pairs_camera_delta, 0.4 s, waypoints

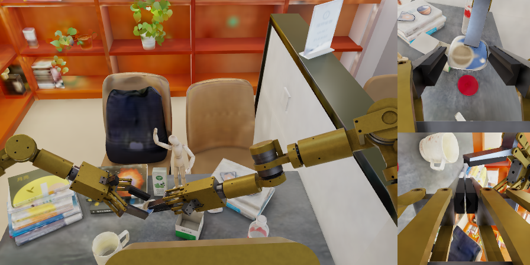R -134 224 920, -85 29 43, -49 -73 -47, 1. L -160 224 928, 81 48 34, 5 52 -85, 62. Camera 1014, 1 -76 -65

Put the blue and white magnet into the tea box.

R: position x=+1 y=+1 z=+1 rotation rx=-0.1 ry=+0.4 rz=-0.1 grip=-1 | L: position x=+0 y=+0 z=+0 rotation rx=-0.1 ry=+0.0 rz=+0.0 grip=-5
